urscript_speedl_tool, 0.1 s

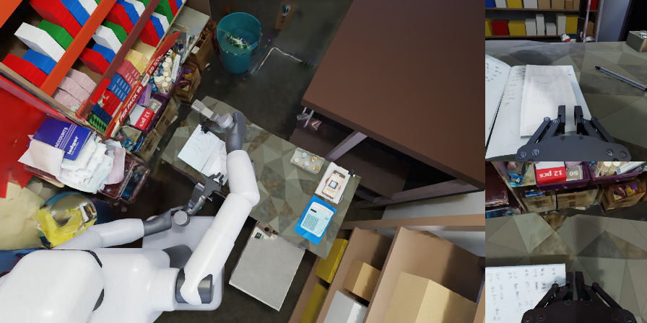R -186 1154 474, -53 78 34, 53 -1 85, 4. L -104 1201 236, 62 15 77, 78 -2 -62, 12. Camera 1225, 0 97 24, 100 0 0

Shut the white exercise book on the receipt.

speedl(in_tool([-0.014, 0.001, -0.137, 0.03, 0.01, 0.02]), a=5) # right
rq_move(236) # right
speedl(in_tool([0.001, -0.002, 0.005, 0.00, 0.00, 0.00]), a=5) # left
rq_move(213) # left
